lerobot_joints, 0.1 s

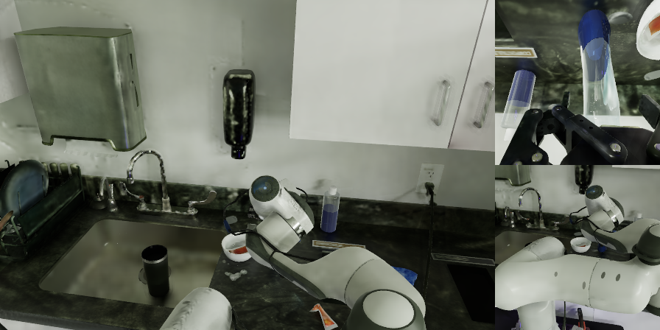R joints 73 -83 -88 -139 -115 126 49, 589 -150 140, 68 -8 -73, 12 99 1, 88. Camera -404 -139 835, 89 7 -45, 7 -100 0
{"j1.pos": 73.2, "j2.pos": -82.8, "j3.pos": -87.7, "j4.pos": -138.5, "j5.pos": -114.8, "j6.pos": 125.9, "j7.pos": 49.1, "grip.pos": 100}

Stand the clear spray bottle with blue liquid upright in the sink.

{"j1.pos": 73.7, "j2.pos": -81.6, "j3.pos": -87.0, "j4.pos": -137.7, "j5.pos": -114.6, "j6.pos": 125.8, "j7.pos": 49.2, "grip.pos": 95}
